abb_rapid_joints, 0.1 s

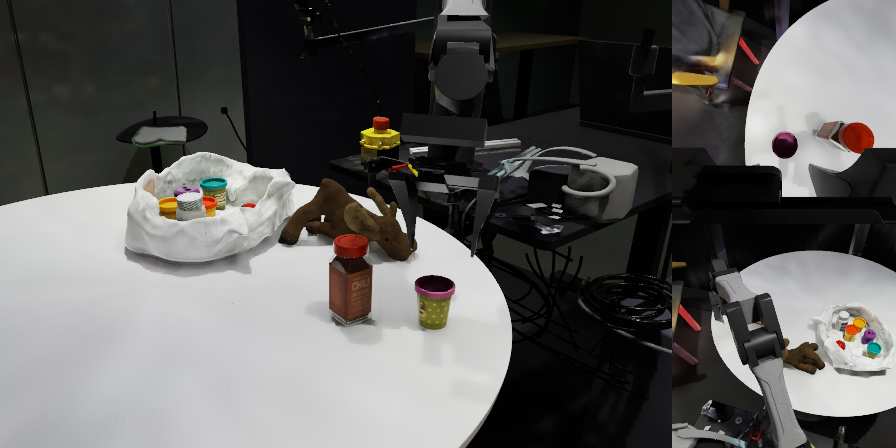R joints 44 133 117 -43 4 7, 392 369 98, 41 30 -86, 59 -81 0, 74. Camera 918 874 414, -54 -76 -37, -82 58 0
MoveAbsJ [44.0,133.4,116.9,-43.3,4.2,6.8], vmax, fine, tool0;
g_MoveTo 74.0;

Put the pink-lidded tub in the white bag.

MoveAbsJ [43.6,143.0,127.1,-43.8,4.0,6.5], vmax, fine, tool0;
g_MoveTo 73.9;
